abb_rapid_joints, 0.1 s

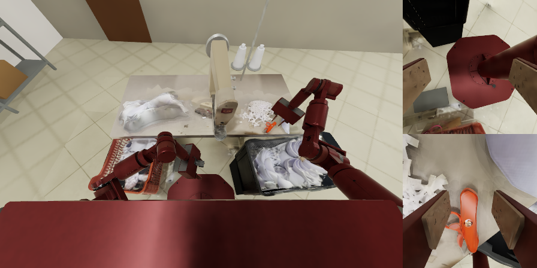R joints 142 -80 -68 -50 -12 102 26, 506 -469 32, 0 0 -100, -77 -64 0, 39. L joints 63 98 -30 -89 -44 88 29, 214 2 29, -23 -46 -86, -97 17 17, 74. Base. Head 0 63. Camera 81 0 703, 45 0 -89, 0 -100 0
T_ROB_R: MoveAbsJ [141.9,-80.0,-67.8,-49.9,-11.7,101.6,26.3], vmax, fine, tool0;
T_ROB_R: g_MoveTo 38.7;
T_ROB_L: MoveAbsJ [63.3,97.9,-29.6,-89.2,-44.1,88.1,28.5], vmax, fine, tool0;
T_ROB_L: g_MoveTo 74.0;
Set_base [0.0,0.0,0.0];
Set_head [0.0,63.0];

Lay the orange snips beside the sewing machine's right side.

T_ROB_R: MoveAbsJ [141.8,-80.0,-67.8,-49.6,-11.7,101.2,26.3], vmax, fine, tool0;
T_ROB_R: g_MoveTo 37.6;
